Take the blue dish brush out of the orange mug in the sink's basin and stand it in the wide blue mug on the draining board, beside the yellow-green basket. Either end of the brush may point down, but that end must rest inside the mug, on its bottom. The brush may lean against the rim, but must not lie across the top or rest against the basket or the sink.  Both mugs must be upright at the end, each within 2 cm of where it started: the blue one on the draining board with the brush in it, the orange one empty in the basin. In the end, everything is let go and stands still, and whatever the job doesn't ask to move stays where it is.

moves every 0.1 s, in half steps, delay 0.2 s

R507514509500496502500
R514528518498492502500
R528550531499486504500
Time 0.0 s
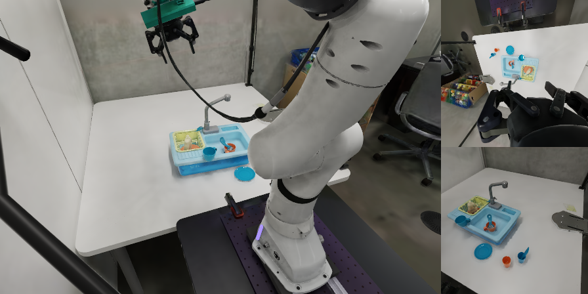C536 R471557447521595521407526473088e540490346

R540566541497482506500
R544568541497482506500
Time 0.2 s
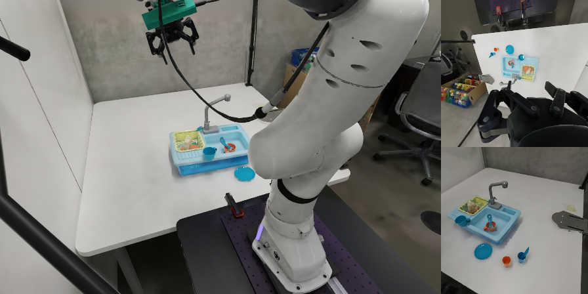C536 R471558448520595522407526473088e540490346

R546570541497480506500
R543572539495478507500
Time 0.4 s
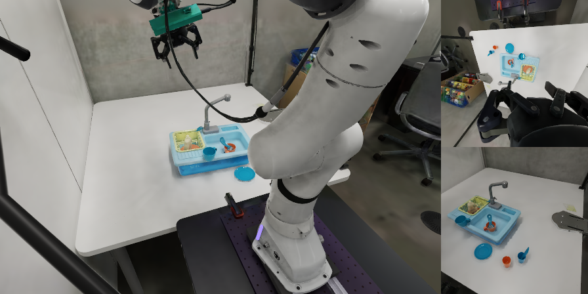C536 R474563451518596522408525468088e541490347

R543574539495478509500
R532556528497482506500
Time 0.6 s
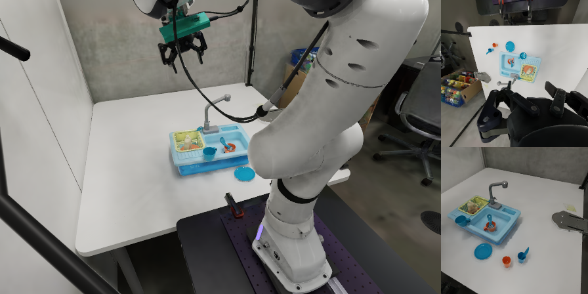C536 R477568455516596522410524464088e541490347

R532558530497482508494
R532560532497480508494
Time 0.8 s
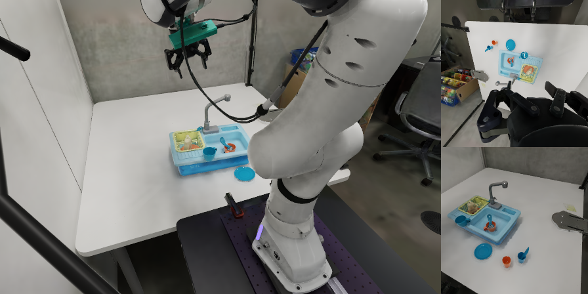C536 R479572457515596522411523461088e542490348

R537568538495478509495
R532554528495484507500
